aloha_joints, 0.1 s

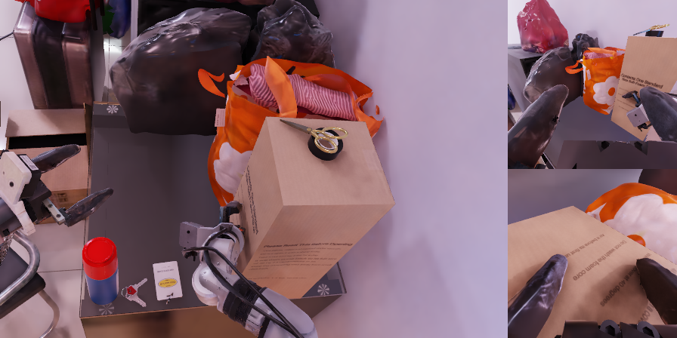R joints -50 -35 61 11 -41 66 45, 384 -206 172, 63 -38 -68, 73 -1 69, 78. L joints -39 24 9 -12 -24 45 -46, 371 59 377, 61 -79 -3, -79 -61 2, 78. Camera 13 -2 919, 54 -28 -79, -14 -96 25
[-0.685, 0.415, 0.159, -0.202, -0.415, 0.788, -0.798, 0.99, -0.877, -0.608, 1.068, 0.191, -0.712, 1.160, 0.781, 0.99]

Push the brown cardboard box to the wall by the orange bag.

[-0.685, 0.415, 0.159, -0.202, -0.415, 0.788, -0.798, 1.00, -0.822, -0.706, 0.996, 0.178, -0.666, 1.065, 0.731, 1.00]
